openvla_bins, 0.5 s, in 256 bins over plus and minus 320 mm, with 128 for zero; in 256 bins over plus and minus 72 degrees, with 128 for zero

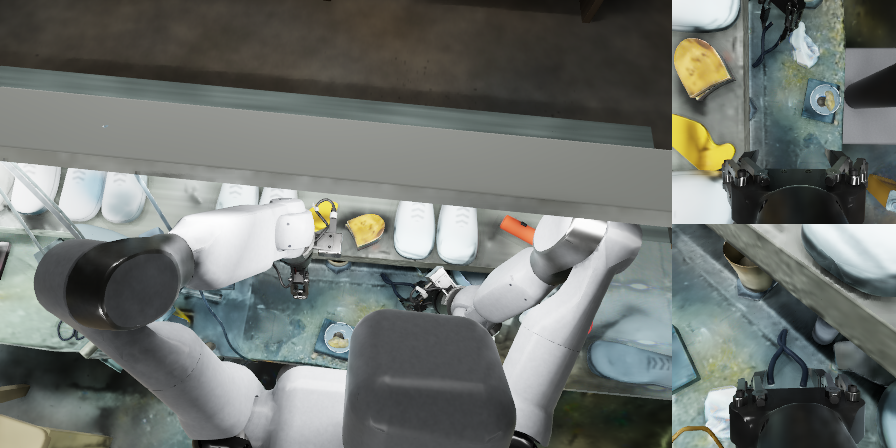R 188 178 1334, -34 1 94, 74 -62 28, 56. L -64 116 1133, 7 38 92, -8 92 -37, 87. Camera 1360, 2 -39 -92

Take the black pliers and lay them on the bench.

130 134 137 128 128 128 116 128 128 128 128 128 128 255
